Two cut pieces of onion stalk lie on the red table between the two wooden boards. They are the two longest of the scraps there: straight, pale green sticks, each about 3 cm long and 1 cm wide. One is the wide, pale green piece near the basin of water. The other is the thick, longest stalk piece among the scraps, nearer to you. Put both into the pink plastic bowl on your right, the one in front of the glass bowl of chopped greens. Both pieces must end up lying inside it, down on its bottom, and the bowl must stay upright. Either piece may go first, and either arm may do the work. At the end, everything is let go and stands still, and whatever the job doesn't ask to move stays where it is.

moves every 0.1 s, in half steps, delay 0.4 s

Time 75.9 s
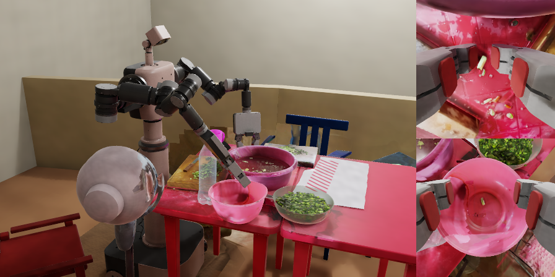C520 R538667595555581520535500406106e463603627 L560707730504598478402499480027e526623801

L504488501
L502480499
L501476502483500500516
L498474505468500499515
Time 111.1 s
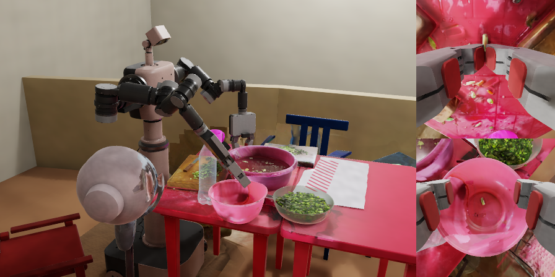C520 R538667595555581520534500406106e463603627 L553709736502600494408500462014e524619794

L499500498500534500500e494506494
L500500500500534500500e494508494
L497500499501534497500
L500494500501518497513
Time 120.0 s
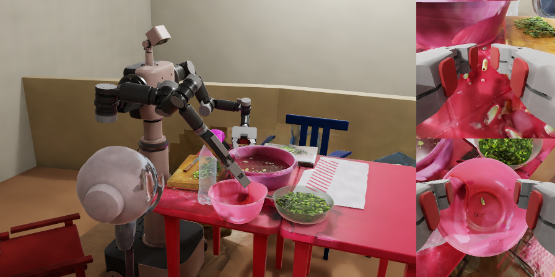C520 R538667595555581520534500406106e463603627 L553703730489530405401502512025e508656837

L500504500
L500504500
L498506501
L500506500
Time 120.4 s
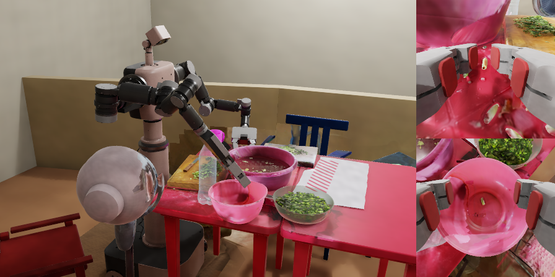C520 R538667595555581520534500406106e463603627 L553704730489530405401502512026e509656837

hold
L500502500
L498504501
L500504500
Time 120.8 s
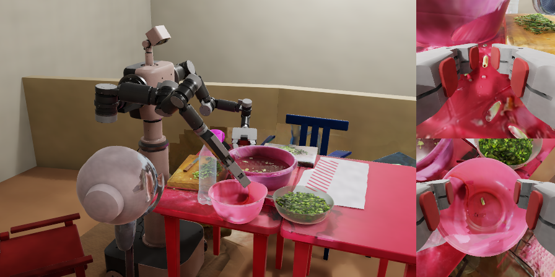C520 R538667595555581520534500406106e463603627 L554705730489530405401503513025e510655837

hold
hold
hold
hold
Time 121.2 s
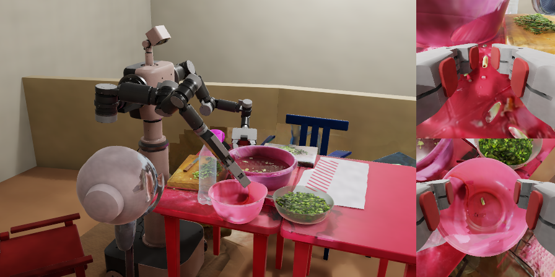C520 R538667595555581520534500406106e463603627 L554705730489530405401503513026e510655837

L498502501501500502493
L498502501503500503493
L500502500503500501493
L500502500500500500494
L498502501501500502505
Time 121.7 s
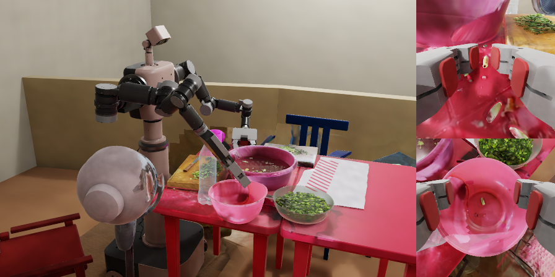C520 R538667595555581520534500406106e463603627 L554705730489530405401503513022e510655837

hold
hold
hold
hold
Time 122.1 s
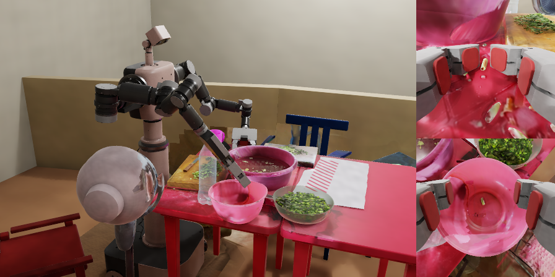C520 R538667595555581520534500406106e463603627 L553705730488531406401502513011e510655837

hold
hold
L500498500
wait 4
L500496500
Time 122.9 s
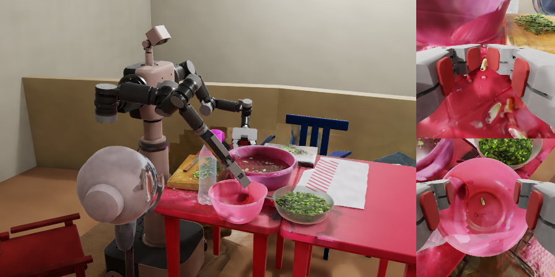C520 R538667595555581520534500406106e463603627 L554705730488531406401501513012e510655837

L500492500
L500492500
L500490500
L500490500
L502490499
L502494499
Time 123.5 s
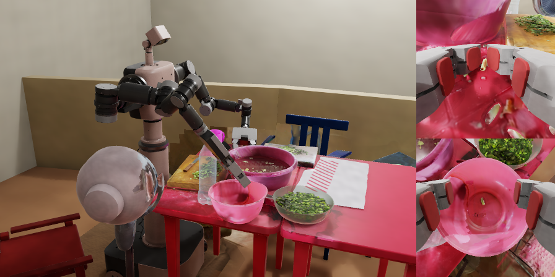C520 R538667595555581520534500406106e463603627 L553705730488531406401501512012e510655837

hold
hold
hold
L499492503499500498500
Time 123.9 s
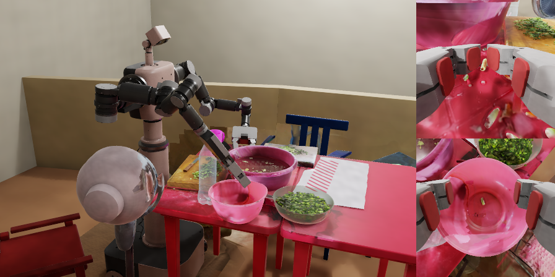C520 R538667595555581520534500406106e463603627 L553703730488531406401501512012e509656837

L499486503499500496500
L499484504
L500480506
L498478505
L497478503
L495478504
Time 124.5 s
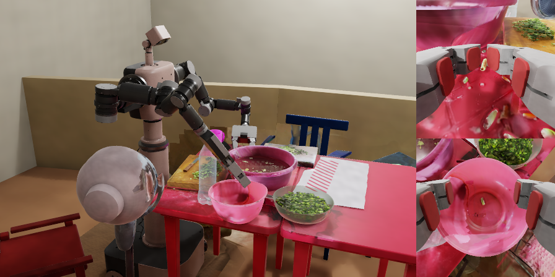C520 R538667595555581520534500406106e463603627 L553701730488531406401502513012e508657838

L495478504
L496488501
hold
hold
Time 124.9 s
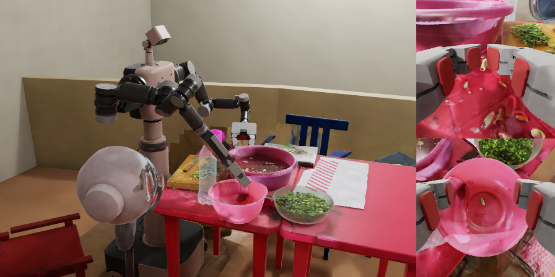C520 R538667595555581520534500406106e463603627 L552696731488530405401502513012e507657839

hold
hold
L485498488500508500500e513492495
L449498465500524500500e539474484
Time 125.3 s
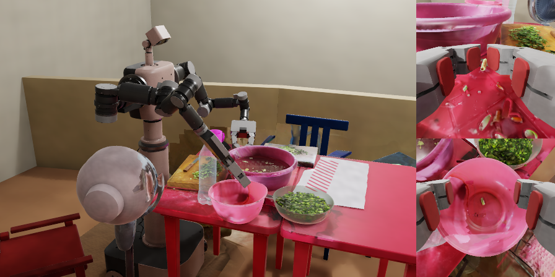C520 R538667595555581520534500406106e463603627 L552694731488530405401502513012e507657840

L415502454504538499500e558456473
L406510464509542497500e567444467
L424514485511538496500e559442470
L458512500509524497500e539456477
L487504500504508499500e513484495
hold
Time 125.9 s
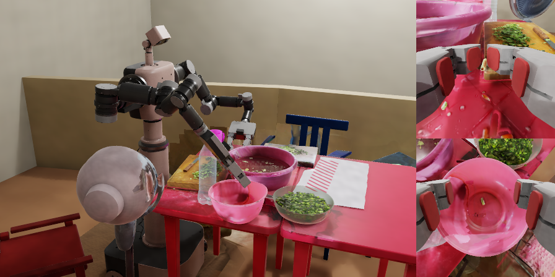C520 R538667595555581520534500406106e463603627 L539695725470533411405502533012e514651837

hold
hold
hold
L500502500
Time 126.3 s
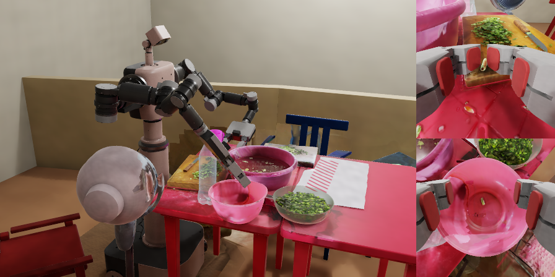C520 R538667595555581520534500406106e463603627 L531697724458538418411502546012e522644832

L497504499
L497504499
L499504498
L500504500
L500504500
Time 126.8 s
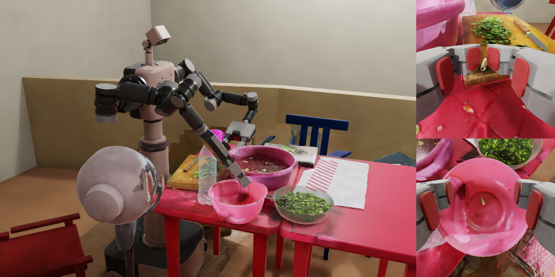C520 R538667595555581520534500406106e463603627 L531697724458538418411502546012e522644832

L500504500
L500502500500500500512
L501500502500500500512
hold
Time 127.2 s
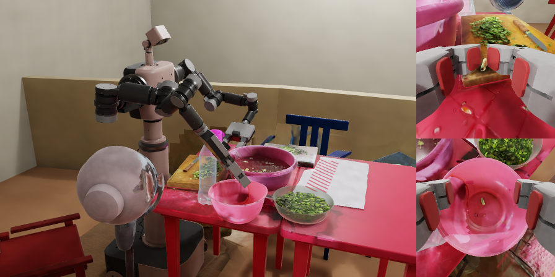C520 R538667595555581520534500406106e463603627 L530698724457538418412502547012e522644832

hold
hold
hold
L501500502500500500508
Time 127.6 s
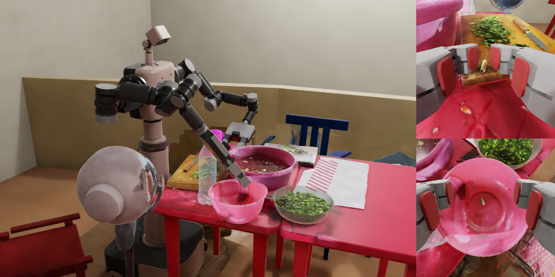C520 R538667595555581520534500406106e463603627 L530698724457538418412502547023e522644832

L503498503500500500508
L503498503500500500507
L501498504500500500510
L501490502
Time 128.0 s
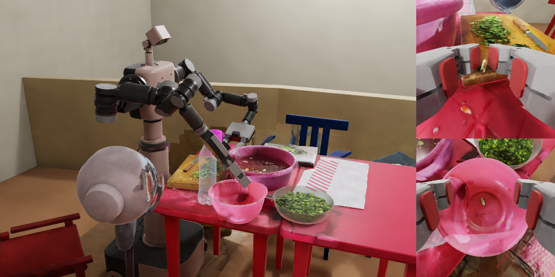C520 R538667595555581520534500406106e463603627 L530698724457538418412502547024e522644832

L500480500
L496480506
L490486512
L488488513
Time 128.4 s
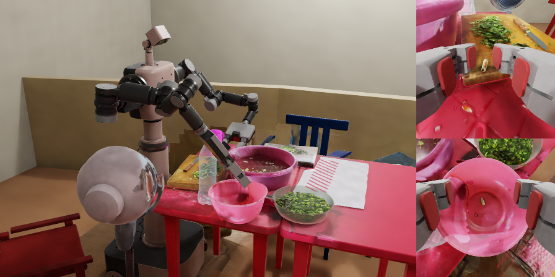C520 R538667595555581520534500406106e463603627 L531698724457538418412502547035e522643832

L488488513
L490488512500500500540
L490488514500500500540
L502490516502496499540
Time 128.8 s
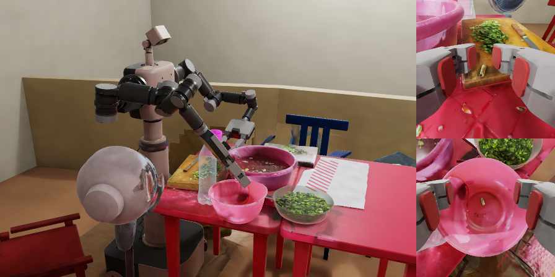C520 R538667595555581520534500406106e463603627 L530694726458538418411502546034e521645836

L513494519506494498533
L516494522506494498513
L518492521506494498500
L516494522506494498500
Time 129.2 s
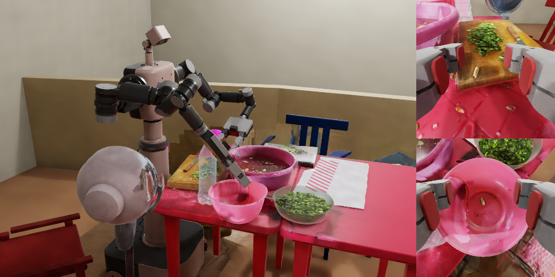C520 R538667595555581520534500406106e463603627 L527691729458538418411502546083e519647840

L518494521505494496500
L511498513
L510496511504498499500
L515494518506494498500
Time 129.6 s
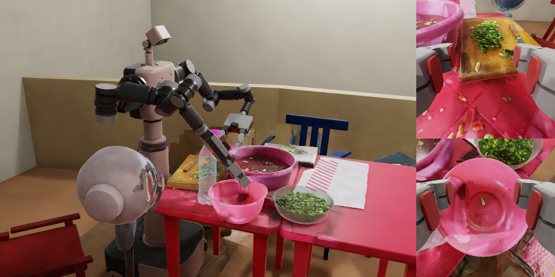C520 R538667595555581520534500406106e463603627 L530689733462542418409501542105e518646846

L518492521508494497500
L516494520508494497500
L515494518506494498500
L512496517504496499500
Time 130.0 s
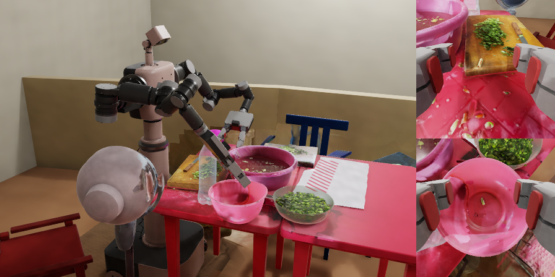C520 R538667595555581520534500406106e463603627 L533688736465545418408501539105e518645849

L514496514504496499500
L511496513504496499500
L509496512504496499500
L510496511
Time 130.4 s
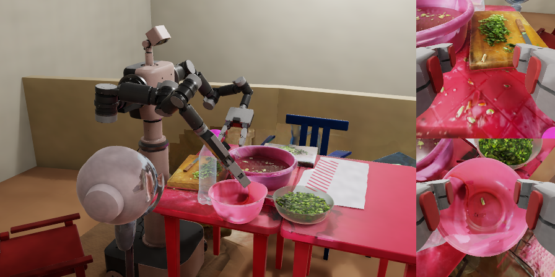C520 R538667595555581520534500406106e463603627 L536686740470549418406501535105e517644853

L510496511504498499500
L508496510
L505498509501498497500
L506498506502498499500
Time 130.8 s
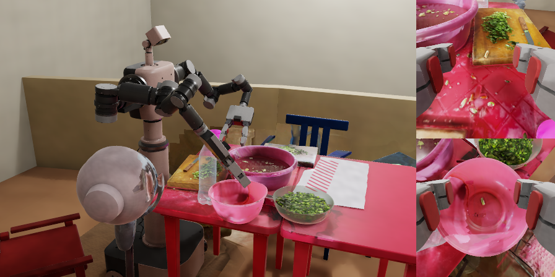C520 R538667595555581520534500406106e463603627 L539685742472552419405501533105e517643855

L505498507502498499500
L506498506
L504500505502498499500
L504498505
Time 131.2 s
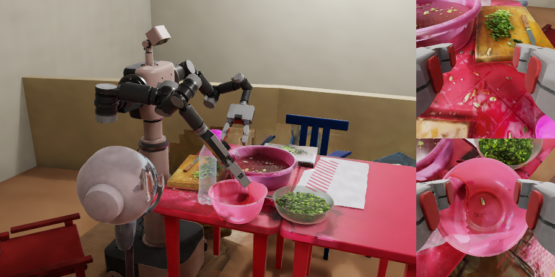C520 R538667595555581520534500406106e463603627 L541684744474553419405501531105e517642857

L504498505502498499500
L504498505
L504500505
L503500503
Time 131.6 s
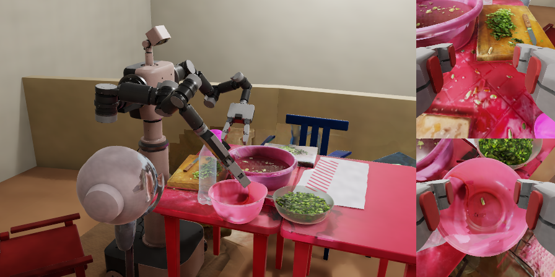C520 R538667595555581520534500406106e463603627 L541684745476554420405501530105e517641857

L503498503502498499500
L504498505
L501500504
L503500503
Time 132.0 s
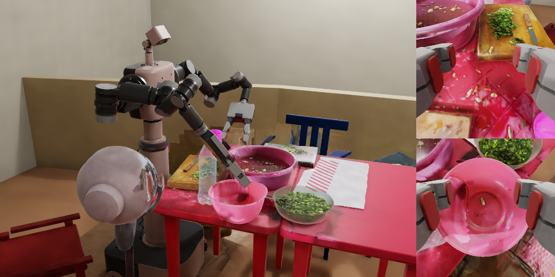C520 R538667595555581520534500406106e463603627 L542684746477555420404501529105e517641858

L503498503502498499500
L501498504
L502500506
L503500503
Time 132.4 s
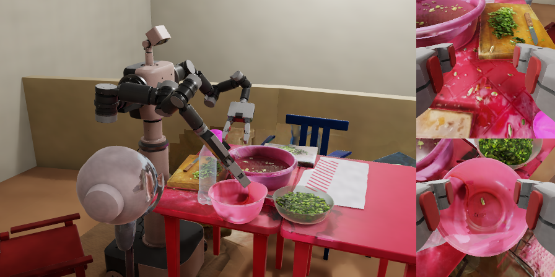C520 R538667595555581520534500406106e463603627 L543683747477556420404502528105e517640859

hold
hold
hold
hold
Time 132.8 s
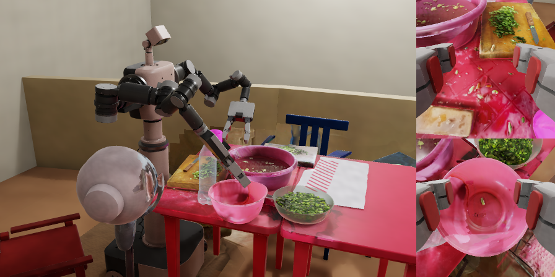C520 R538667595555581520534500406106e463603627 L544683748478557420404502527105e517640859

R503498501e499498498
R510490503497496499500e499502498
R520480508492492495500e500504500
R528472513488488491500e501508504
R537464525486482490500e502508499
R541460538484476491500e502510499
R545456558483470489500e503510501
